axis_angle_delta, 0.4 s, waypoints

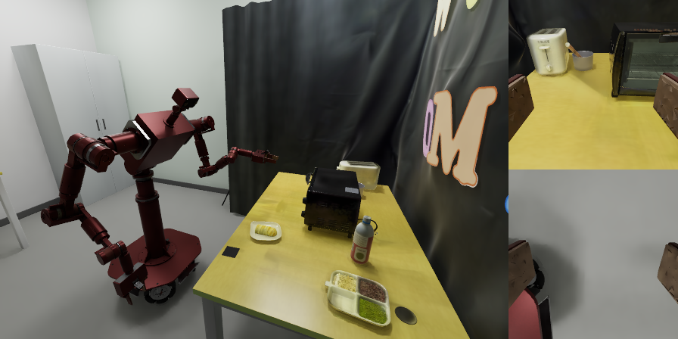R 321 -412 -319, 12 -1 -99, 2 -100 1, 74. L 763 384 212, 98 13 -14, 13 -99 0, 74. Base. Camera 1174 -928 641, -37 86 -34, 92 39 0

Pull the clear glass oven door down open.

left position: 0.0 0.0 0.0; rotation: 0.35 -0.94 -0.03 0.1
base: 1.3 -1.4 -0.6
